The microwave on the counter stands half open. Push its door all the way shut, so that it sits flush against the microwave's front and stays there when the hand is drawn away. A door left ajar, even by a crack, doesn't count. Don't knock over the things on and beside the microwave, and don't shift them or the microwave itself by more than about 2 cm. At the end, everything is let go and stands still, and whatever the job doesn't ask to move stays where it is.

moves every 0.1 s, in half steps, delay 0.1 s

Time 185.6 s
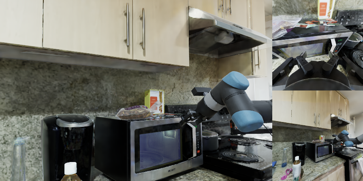C497 R558527466464557573590500545085

hold
hold
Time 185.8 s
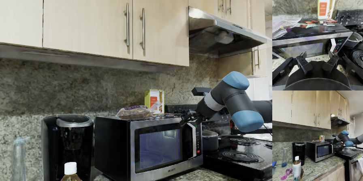C497 R558527466464557573590500545085

hold
hold
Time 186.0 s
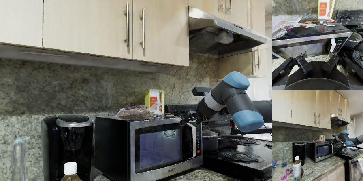C497 R558527466464557573590500545085

hold
hold
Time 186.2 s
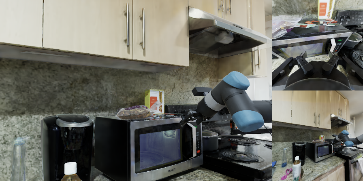C497 R558527466464557573590500545085

hold
hold
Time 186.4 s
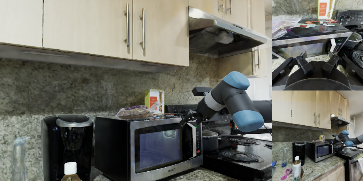C497 R558527466464557573590500545085

hold
hold
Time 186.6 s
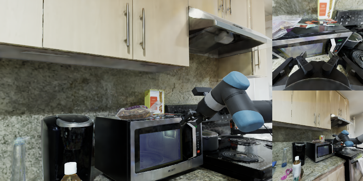C497 R558527466464557573590500545085

done
